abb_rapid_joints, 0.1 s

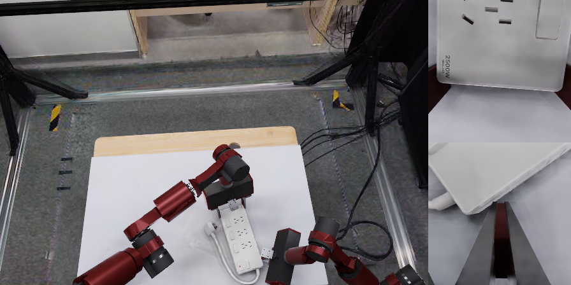R joints 121 -75 -126 -120 44 111 -10, 241 -147 20, 12 31 -94, 93 -38 -1, 0. L joints -128 -122 140 -49 -30 100 103, 417 -47 20, -29 -9 -95, -29 96 -1, 86. Camera 70 26 1203, 46 -2 -89, -7 -100 -1
T_ROB_R: MoveAbsJ [120.5,-74.7,-126.3,-119.6,44.1,111.4,-10.0], vmax, fine, tool0;
T_ROB_R: g_MoveTo 0.0;
T_ROB_L: MoveAbsJ [-128.2,-121.7,140.4,-49.3,-29.7,99.9,103.0], vmax, fine, tool0;
T_ROB_L: g_MoveTo 86.3;

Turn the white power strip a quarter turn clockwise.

T_ROB_R: MoveAbsJ [120.9,-80.6,-129.4,-117.6,38.1,112.0,-6.5], vmax, fine, tool0;
T_ROB_L: MoveAbsJ [-133.0,-124.7,142.2,-39.2,-30.8,96.6,115.3], vmax, fine, tool0;
T_ROB_L: g_MoveTo 82.2;
